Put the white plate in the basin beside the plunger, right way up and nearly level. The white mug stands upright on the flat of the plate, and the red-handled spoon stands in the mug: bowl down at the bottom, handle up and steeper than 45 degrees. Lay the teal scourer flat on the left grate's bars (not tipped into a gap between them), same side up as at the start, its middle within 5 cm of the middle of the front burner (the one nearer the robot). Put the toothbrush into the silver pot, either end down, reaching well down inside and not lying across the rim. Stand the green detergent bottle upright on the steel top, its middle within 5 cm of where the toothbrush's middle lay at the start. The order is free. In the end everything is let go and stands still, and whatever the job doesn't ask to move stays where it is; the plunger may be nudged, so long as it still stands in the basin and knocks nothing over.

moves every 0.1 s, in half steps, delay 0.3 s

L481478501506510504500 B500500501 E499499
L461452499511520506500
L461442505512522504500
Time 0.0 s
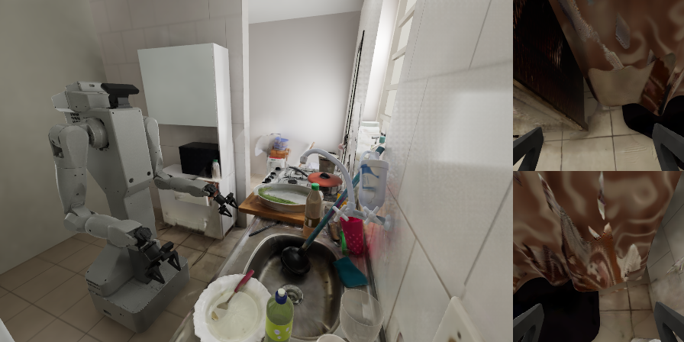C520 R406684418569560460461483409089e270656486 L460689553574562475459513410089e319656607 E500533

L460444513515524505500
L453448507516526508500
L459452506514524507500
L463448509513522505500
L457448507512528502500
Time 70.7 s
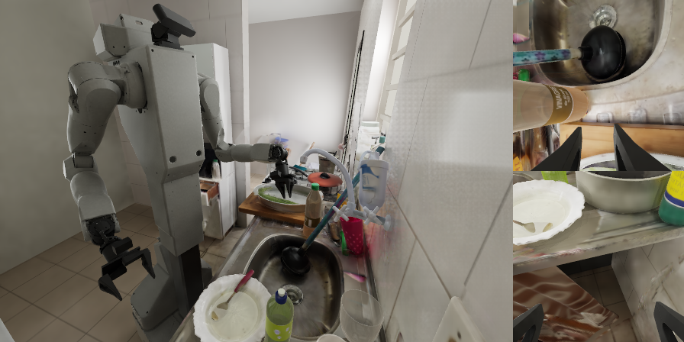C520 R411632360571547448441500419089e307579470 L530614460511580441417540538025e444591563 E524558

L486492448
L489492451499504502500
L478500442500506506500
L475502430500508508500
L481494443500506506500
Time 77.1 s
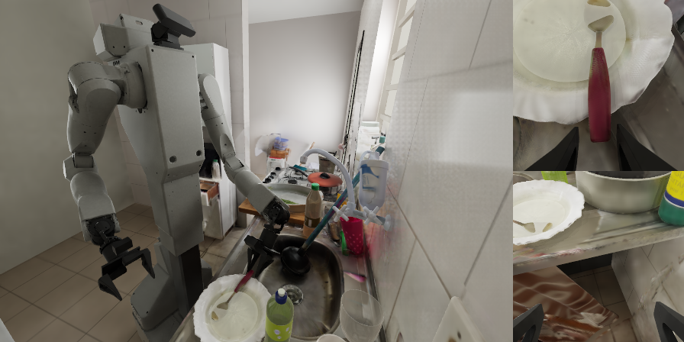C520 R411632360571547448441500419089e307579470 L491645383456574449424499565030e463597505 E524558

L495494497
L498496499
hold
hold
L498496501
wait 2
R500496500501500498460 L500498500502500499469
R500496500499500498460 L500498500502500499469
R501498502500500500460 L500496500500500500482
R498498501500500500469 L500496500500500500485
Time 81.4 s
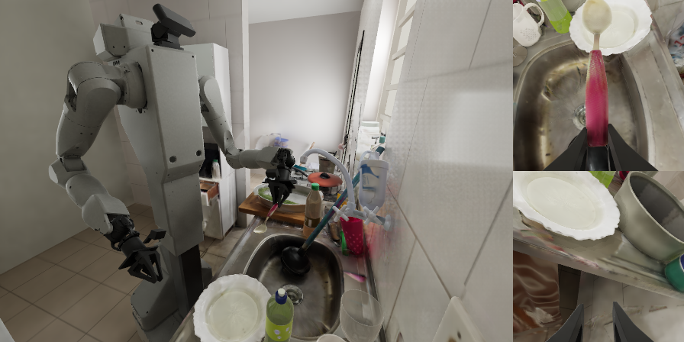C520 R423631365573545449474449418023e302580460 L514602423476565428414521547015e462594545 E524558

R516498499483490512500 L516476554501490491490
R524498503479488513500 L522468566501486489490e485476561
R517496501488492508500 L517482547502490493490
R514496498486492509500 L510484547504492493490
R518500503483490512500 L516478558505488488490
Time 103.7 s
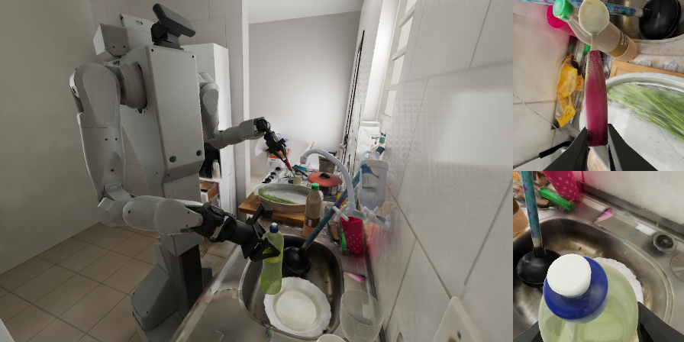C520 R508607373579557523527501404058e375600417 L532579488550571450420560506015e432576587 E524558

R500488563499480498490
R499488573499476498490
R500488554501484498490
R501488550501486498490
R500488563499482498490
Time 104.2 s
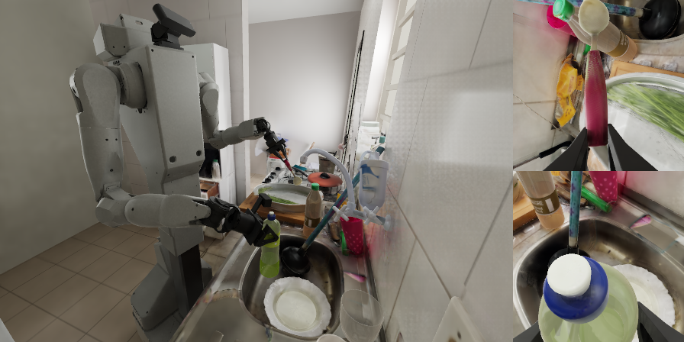C520 R507608390574557536543501410058e373600418 L532579488550571450420560506015e432576587 E524558

R501488579499478498490
R501488558501484498490
R501488552501486498490
R502488560499484498490
R501486577499480498490
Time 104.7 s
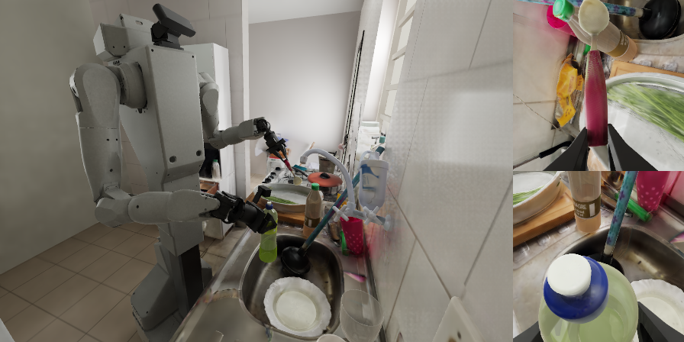C520 R507608406567557548557502418058e372600418 L532579488550571450420560506015e432576587 E524558

R504484560501484498490
R505482551501486498490
R505482557499484496490
R503484572499480496490
R503484558501484498490
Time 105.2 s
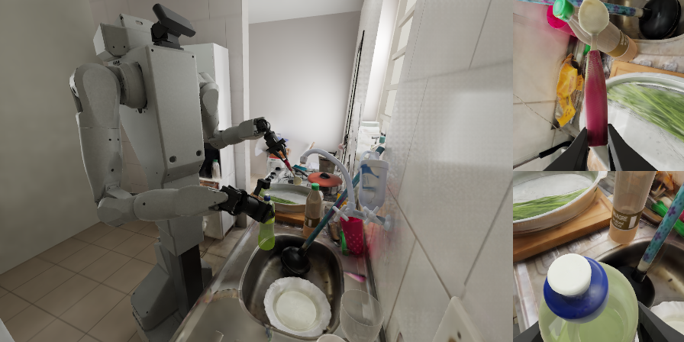C520 R506608421560557557567503426058e372600420 L532579488550571450420560506015e432576587 E524558

R506484553501486498490
R507484558499484498490
R507484571499480498490
R504484560501484498490
R506486553501486498490
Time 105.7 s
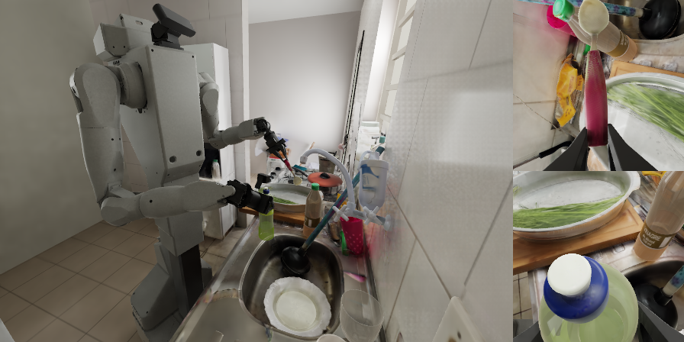C520 R506607435552557564577502436058e374600420 L532579488550571450420560506015e432576587 E524558

R504492560501484498490
R504494568501482498490
R505490551501488498490e516494497
R505504530501492498490e509494495
R507516517499494498490
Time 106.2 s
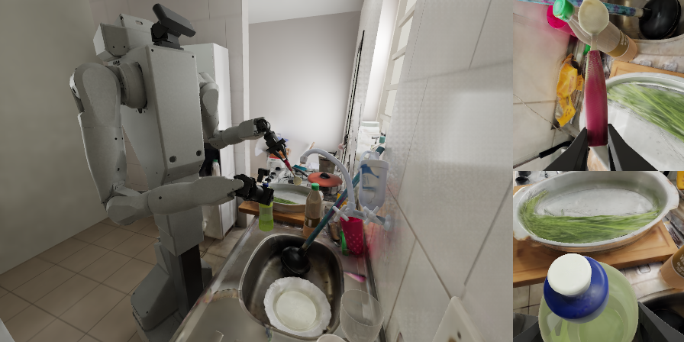C520 R506607450542557571585502448058e378600422 L532579488550571450420560506015e432576587 E524558

R505524511
R502516512500498500490
R499512509
R502508506
R501512504
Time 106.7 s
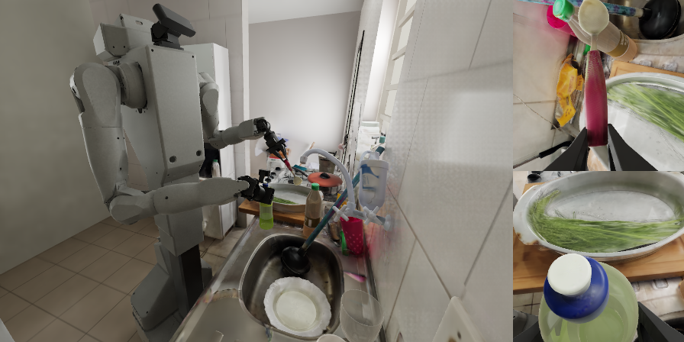C520 R507612457538557573588501453058e380600422 L532579488550571450420560506015e432576587 E524558

R501510504
R501506504
R501506504
R502506506
R502502506
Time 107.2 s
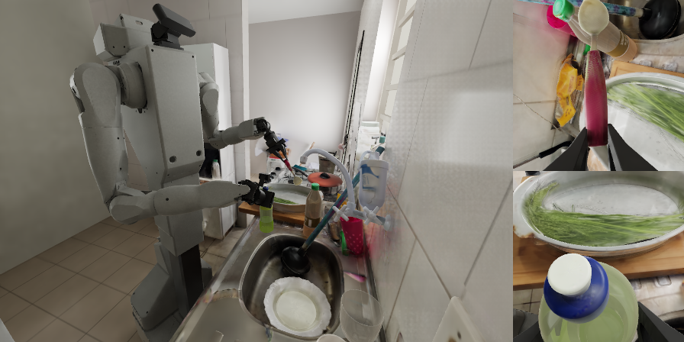C520 R507616457538557573589501454058e379600422 L532579488550571450420560506015e432576587 E524558

R502496506
R500494506
R500494506
R502494506
R501496504
R501494504
R501496502
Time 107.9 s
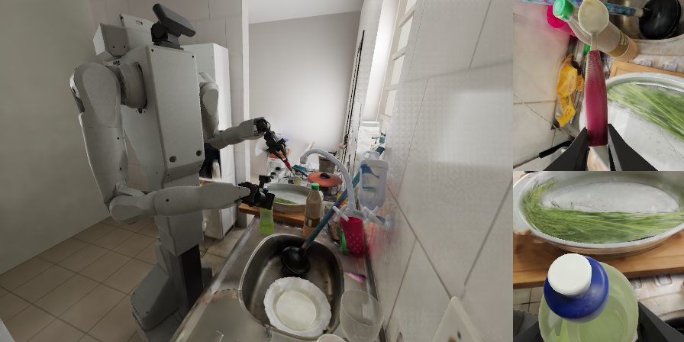C520 R507617457538557573589500454058e379600423 L532579488550571450420560506015e432576587 E524558

hold
hold
R500496500
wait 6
R500496500500500500532
R500496500500500500532
R500498500500500500525
R499498498500500500506
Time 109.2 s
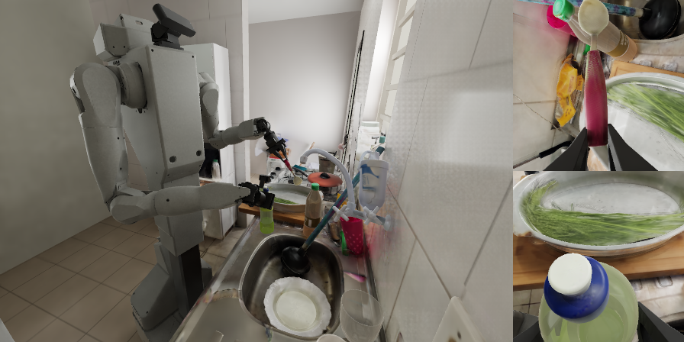C520 R508617458538556573589501454061e379600423 L532579488550571450420560506015e432576587 E524558

hold
hold
hold
R490484474
R480472450
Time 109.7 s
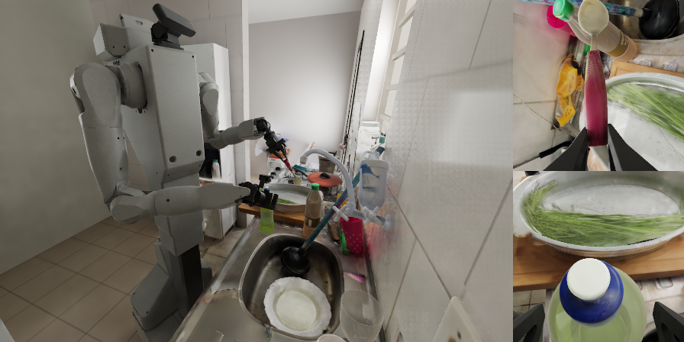C520 R508617458538556574589500454088e379600422 L532579488550571450420560506015e432576587 E524558

R475464430
R484482446
R483482453
R484472446499502502500
R483464432
R493476444496504501500
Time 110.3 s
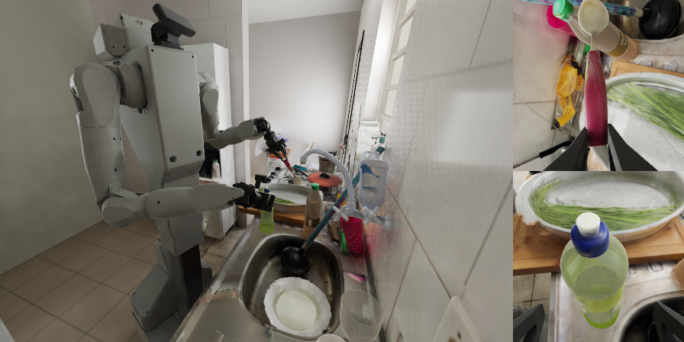C520 R503613448538556574589501454088e376600417 L532579488550571450420560506015e432576587 E524558

R500488446495508506500
R505490440494512508500
R506486425494514508500
R505488442494510506500
R509492441494512508500
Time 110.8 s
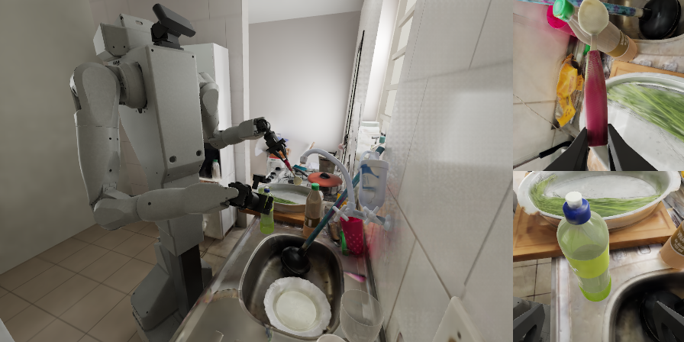C520 R501609436539557572587504450088e374599411 L532579488550571450420560506015e432576587 E524558

R510494438495514510500
R513494425493516512500e510482457
R510492445494512508500e507484462
R512494436494512506500
R512496431494516508500
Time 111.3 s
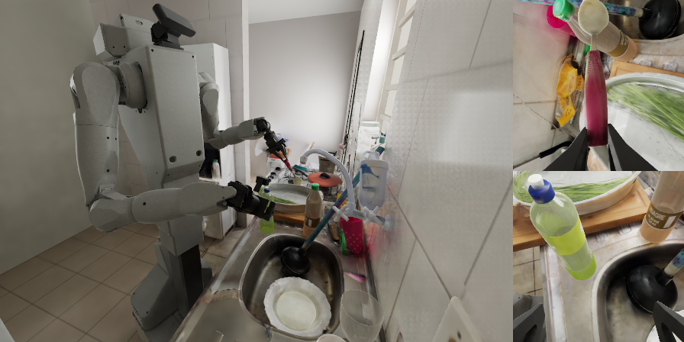C520 R502607422542563566581508441088e375597406 L532579488550571450420560506015e432576587 E524558

R514496423493518511500
R509498447494512508500
R512492442495512506500
R513494433495516506500
R515500420494520508500
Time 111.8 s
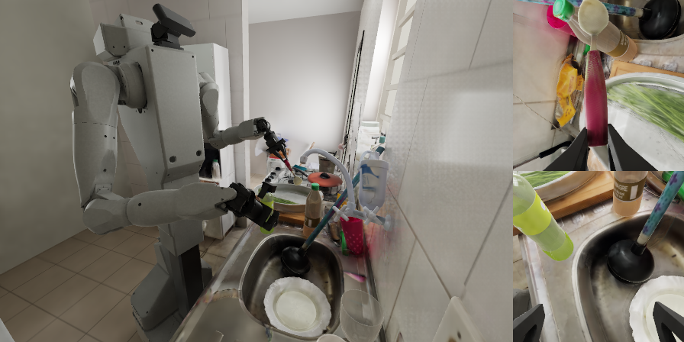C520 R504607408544569558572511432088e378594399 L532579488550571450420560506015e432576587 E524558

R512496442494514506500
R512496444493512504500
R513496433495516504500
R516498422494520506500e523488493
R512496442495514506500e521492500
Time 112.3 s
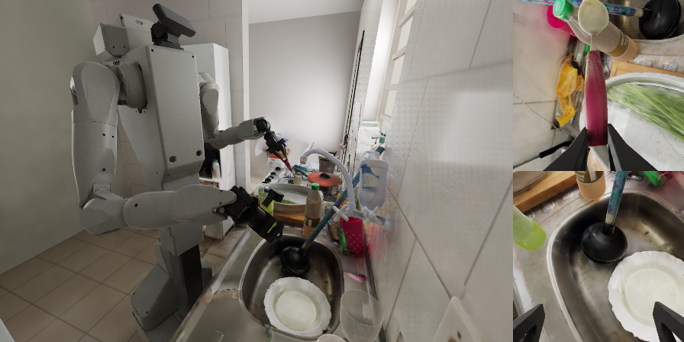C520 R507608393546574549563512423088e380592394 L532579488550571450420560506015e432576587 E524558

R514494452497512503500
R518496449497514503500
R519498427495518504500
R514494443497512503500
R514494443496514501500e526492503
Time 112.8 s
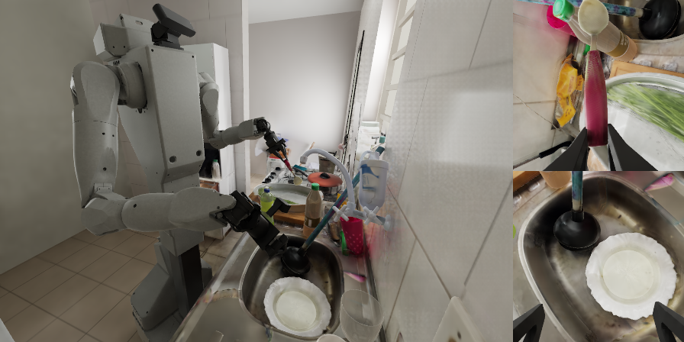C520 R509609379549577540552511415088e384591392 L532579488549571450420560506015e432576587 E524558

R515498433494518502500e530492508
R520500429495520504500
R514500458497512503500
R514492452496512501500
R517496438496516501500
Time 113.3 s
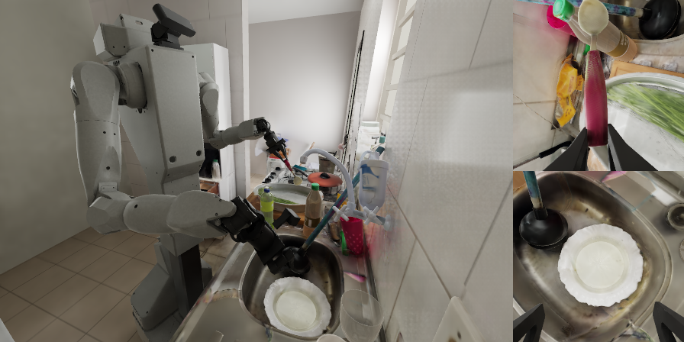C520 R513610363552580530539509408088e389589392 L532579488549571450420560506015e432576587 E524558

R520494421494520502500e543484504
R513494448496512501500e537490512
R517494459498510501500
R521500454497514503500
R519502433495518504500
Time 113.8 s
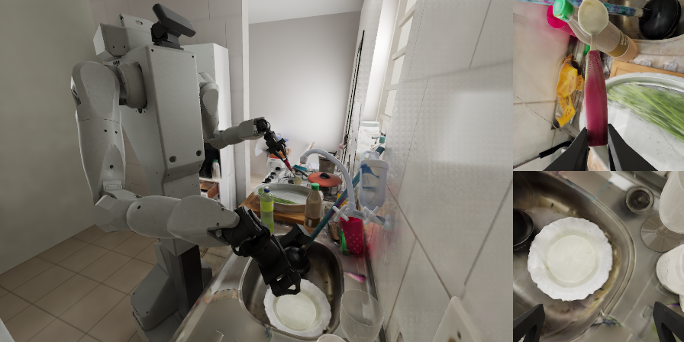C520 R515611347553583519526506403088e395587391 L532579488549571450420560506015e432576587 E524558

R515490445496512501500
R512488457498510499500e534484508
R510494459496510501500e536488514
R515498473498508501500
R516496485500506500500
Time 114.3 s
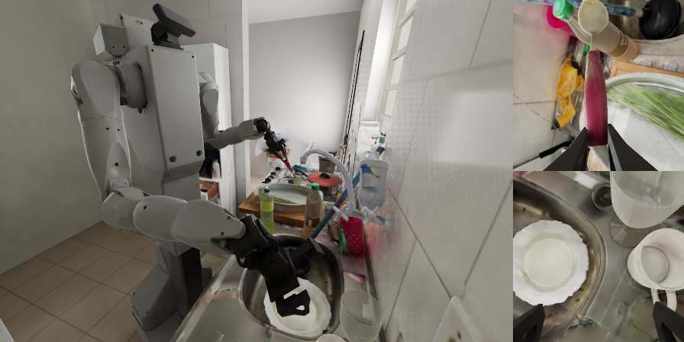C520 R518612336553584511516503401088e402584391 L532579488549571450420560506015e432576587 E524558

R510492478498506501500
R508492477
R506492479498504501500e525490513
R504492480498506499500e526490517
R512494490
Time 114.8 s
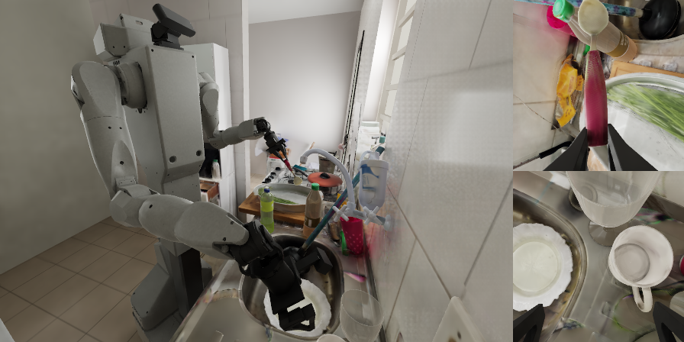C520 R520613330553585507509502400088e407582392 L532579488549571450420560506015e432576587 E524558

R515496500502502499500
R506494494
R504490493
R503490495e510494505
R501492498e508494506
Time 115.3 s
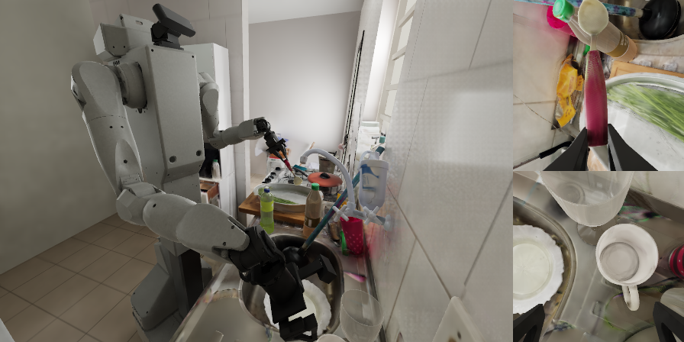C520 R521614325553585504506501400088e410581394 L532579488549571450420560506015e432576587 E524558

R504492501
R504494501
R501494498
R501494498
R499496498
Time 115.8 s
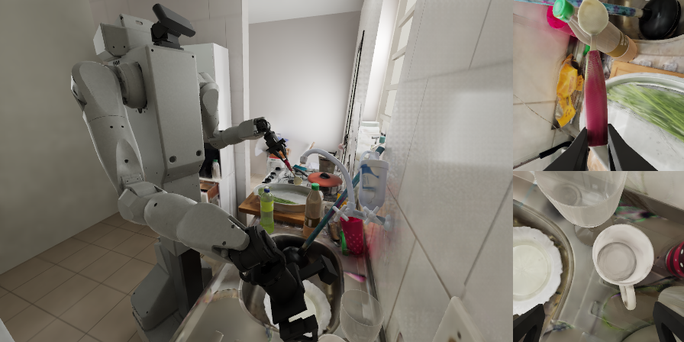C520 R521613325553585503504501400088e412580394 L532579488549571450420560506015e432576587 E524558

R500496500
R501496502
R501496502
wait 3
R511512501500500500460
R522526504500500500460
R529534506500500500460
R530532510500498500473
R533532506500500500489
R532534503
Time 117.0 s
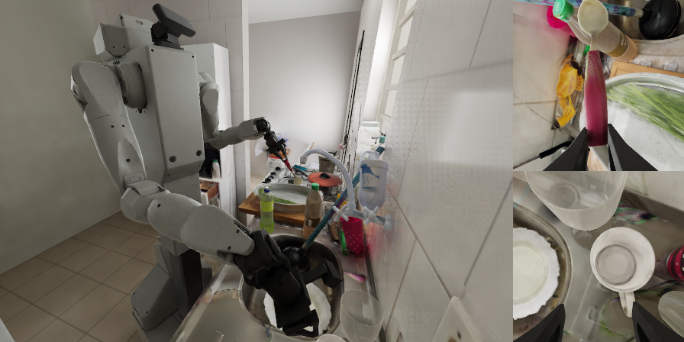C520 R523617325553585503505500400046e414579395 L532579488549571450420560506015e432576587 E524558

R532536503
R529532506
R524526503
R515512502
R512508498
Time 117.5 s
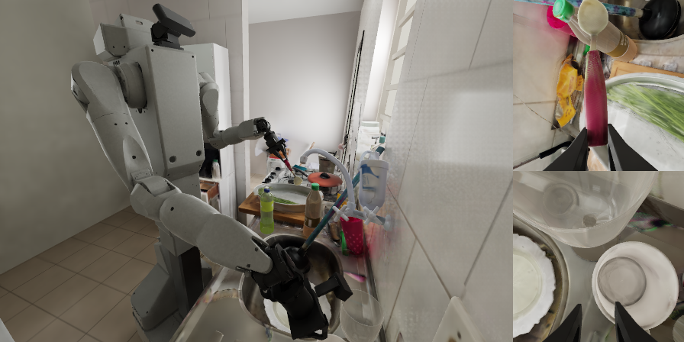C520 R530627326553585502505500400027e420576396 L532579488549571450420560506015e432576587 E524558

R510512499
R512510498e504486486
R511510501e502488485
R508510498
R503508489
